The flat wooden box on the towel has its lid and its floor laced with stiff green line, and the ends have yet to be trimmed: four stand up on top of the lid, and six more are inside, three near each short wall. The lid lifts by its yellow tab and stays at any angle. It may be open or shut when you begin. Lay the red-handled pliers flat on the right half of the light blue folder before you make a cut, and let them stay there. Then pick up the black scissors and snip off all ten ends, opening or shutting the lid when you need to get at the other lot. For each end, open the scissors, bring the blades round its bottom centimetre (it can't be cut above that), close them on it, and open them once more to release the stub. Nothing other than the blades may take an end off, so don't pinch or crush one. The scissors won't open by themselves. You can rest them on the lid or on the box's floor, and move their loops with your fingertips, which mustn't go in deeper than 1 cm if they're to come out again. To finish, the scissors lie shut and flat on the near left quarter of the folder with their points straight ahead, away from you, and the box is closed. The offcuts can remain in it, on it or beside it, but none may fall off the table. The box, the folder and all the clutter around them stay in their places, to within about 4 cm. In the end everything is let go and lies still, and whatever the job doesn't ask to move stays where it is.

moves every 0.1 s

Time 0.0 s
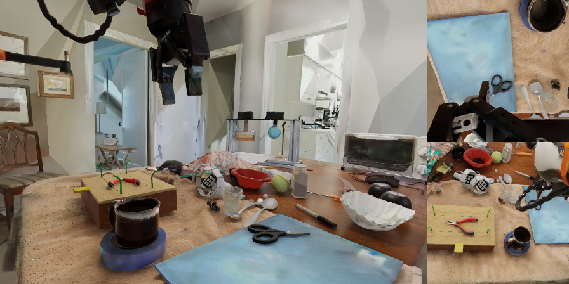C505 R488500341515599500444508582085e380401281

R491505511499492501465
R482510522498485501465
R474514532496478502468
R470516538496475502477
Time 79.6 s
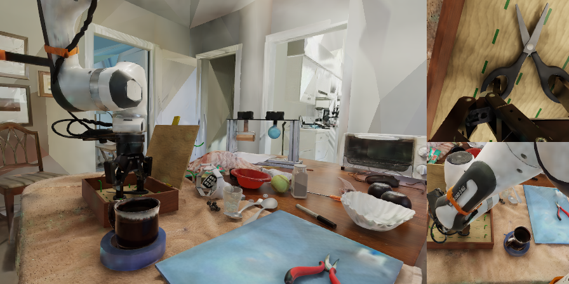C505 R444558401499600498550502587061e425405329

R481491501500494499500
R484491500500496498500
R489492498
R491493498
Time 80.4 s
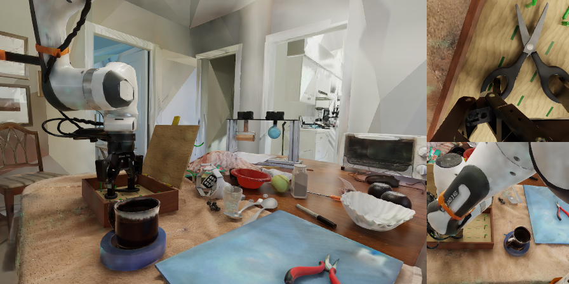C505 R437558404499600498546502589061e424405330

R493500498
R495500497
R497499497
R499498498
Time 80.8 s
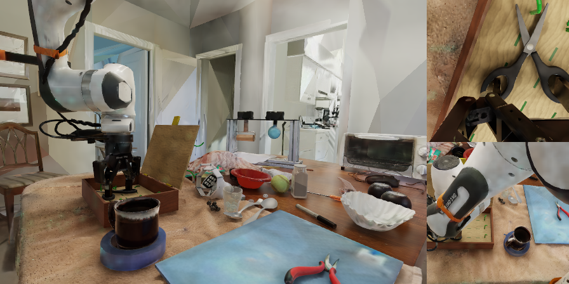C505 R436559404499600497546503589061e424406331

R500497498
R500497498
R500497498
R501497497
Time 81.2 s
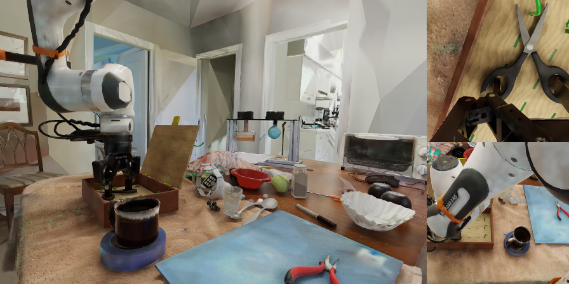C505 R435559404500600498546502589061e424406331

R501497497
R501497497
R501497498
R501497499
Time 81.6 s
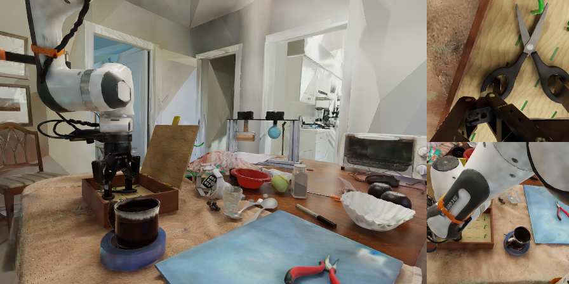C505 R436558404501600498546502589061e423405331

R501498500
hold
hold
hold
hold
R499501500
R499502500
R499502500
R499502500
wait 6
R500502500
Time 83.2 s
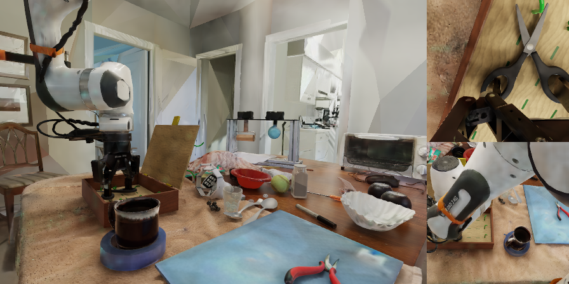C505 R436558403501600498546502589061e423405330

R500502501
R501502501
hold
R501500502
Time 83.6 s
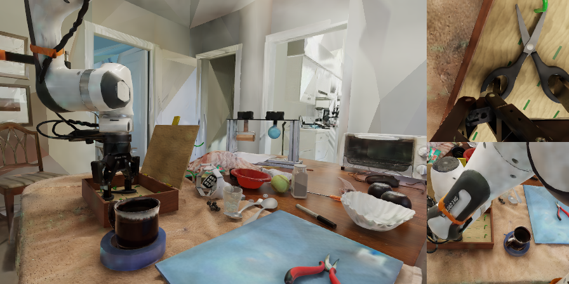C505 R436558403501600497546502589061e423405330

R500500503
R500499503
R500499503
R501499503
R501500502
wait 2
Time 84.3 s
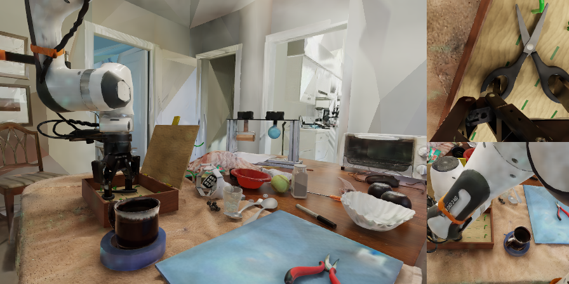C505 R436558403501600498546502589061e423405331

hold
R500500500500500500460
R500500500500500500460
R500500500500500500460
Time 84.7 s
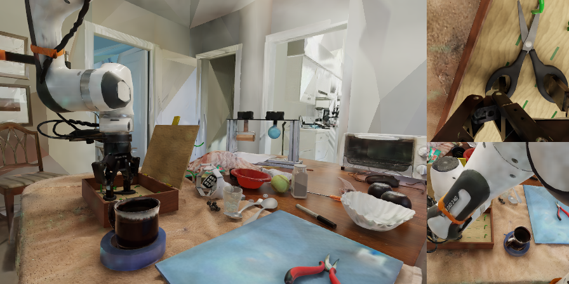C505 R436558404501600498546502589045e423405331

R500500500500500500469
R500500500500500500478
R500500500500500500486
R499500500500500501488
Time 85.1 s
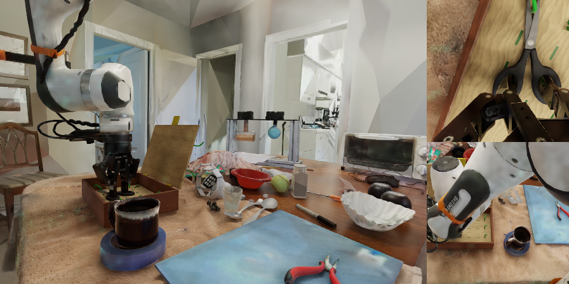C505 R436558404501600498546501589031e423405331

R499500500500500501488
R499500500500500501488
hold
hold
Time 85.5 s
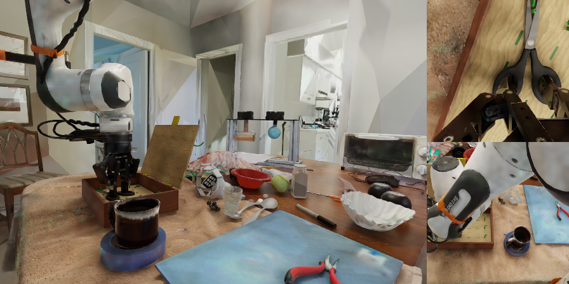C505 R436558404501600498546501589031e423405331

hold
hold
hold
hold
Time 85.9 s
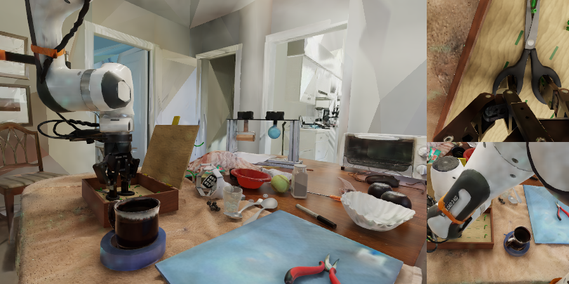C505 R436558404501600498546502589031e423405331

hold
hold
hold
R498502501499500500517
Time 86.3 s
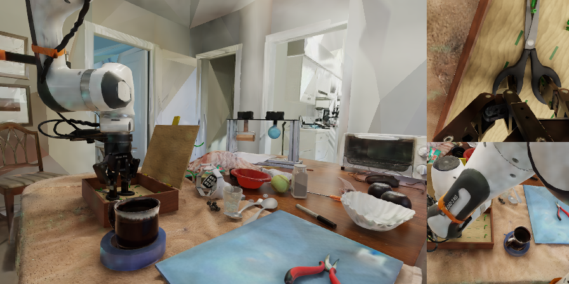C505 R436558404500600498546502589031e423405331

R496503502499500500517
R496503502499500500517
R497502501500500499510
hold
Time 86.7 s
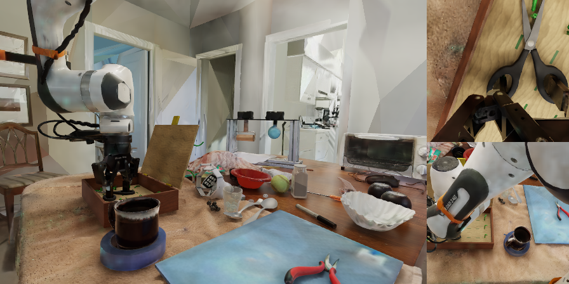C505 R435559404500600498546502589048e424406331

hold
hold
hold
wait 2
R501501499500500499512
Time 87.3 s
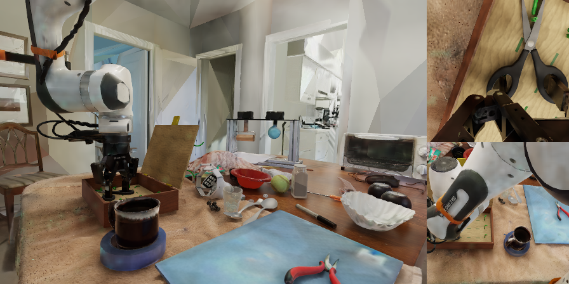C505 R434559404500600498546502589049e424406331

R501502499500500499512
R501502499500500500511
R501501498
R502494498
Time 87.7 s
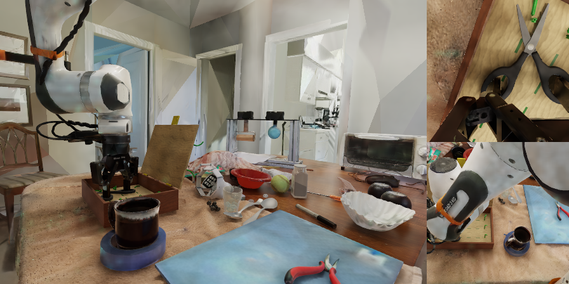C505 R434559405500600498546502589061e424406332

R502487498
R509487494
R516487491
R523488485
R528489481
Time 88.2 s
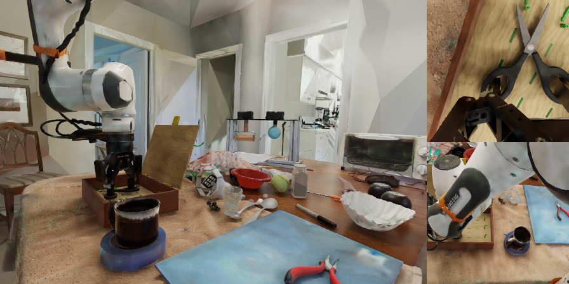C505 R438558404501600499547501588061e424405330

R530491484498494500500
R530492490498489501500
R521493493498490501500
R514493496498493501500
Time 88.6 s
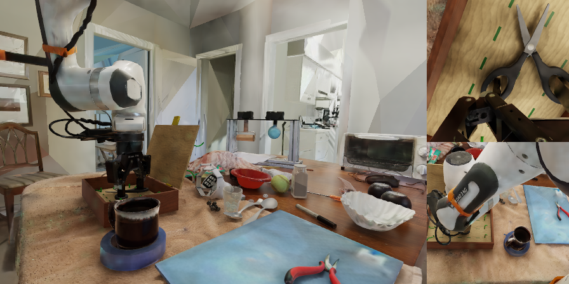C505 R445557402501600499541500591061e426405329

R507494497498496501500
R503495497498477501500
R503495497498457501500
R503495496498442502500
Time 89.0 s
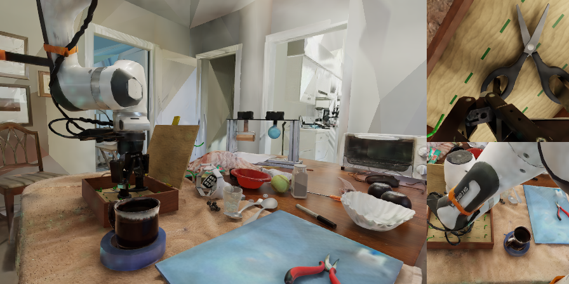C505 R446557402501600499518501598061e426405328

R504495496497435502500
R505496494497433501500
R504498495497431501500
R503498495497430502500
